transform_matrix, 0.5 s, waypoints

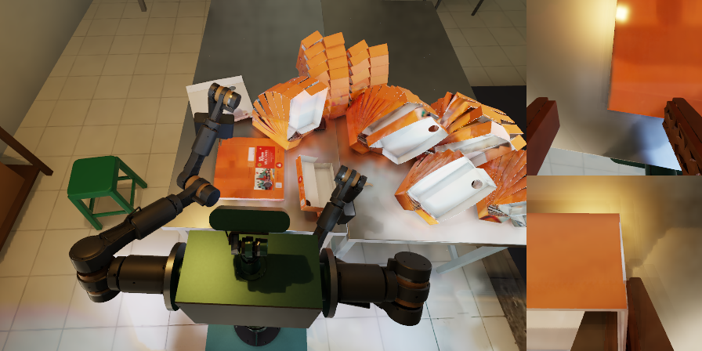R 352 -316 31, -1 14 -99, -100 -7 0, 2. L 551 188 243, -1 14 -99, 9 -99 -14, 40. Camera -153 -34 1195, 51 2 -86, 4 -100 0
right matrix: 0.072 -0.997 -0.009 0.352 -0.987 -0.073 0.140 -0.316 -0.141 -0.001 -0.990 0.031; gripper: 0.002
left matrix: 0.996 0.093 -0.007 0.551 0.093 -0.986 0.137 0.188 0.005 -0.137 -0.991 0.243; gripper: 0.040

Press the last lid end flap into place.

right matrix: 0.083 -0.997 -0.004 0.351 -0.987 -0.083 0.139 -0.317 -0.139 -0.008 -0.990 0.025; gripper: 0.016
left matrix: 0.996 0.094 -0.011 0.550 0.095 -0.986 0.138 0.188 0.002 -0.138 -0.990 0.240
